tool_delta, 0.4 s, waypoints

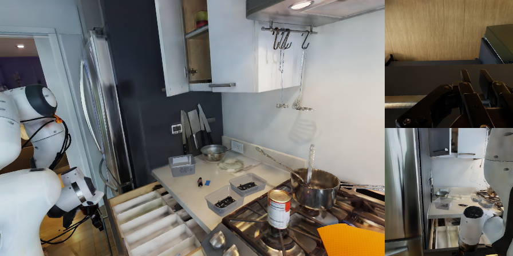R -525 677 796, 16 98 11, -52 -1 85, 20. Camera 580, -2 25 97, 100 9 0

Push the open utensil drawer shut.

R352503530501483498501
